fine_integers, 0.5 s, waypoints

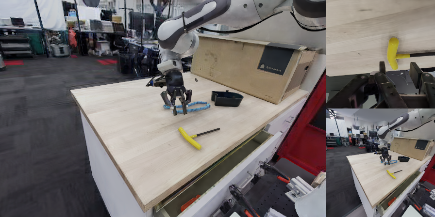R 505 149 79, -62 18 -76, -28 -96 0, 42. Camera 108 563 397, 68 -55 -48, -59 -80 9
50514,14938,7854,-28338,3985,10417,4160

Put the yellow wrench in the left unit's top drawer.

47755,15499,2165,-28385,3856,10439,4245
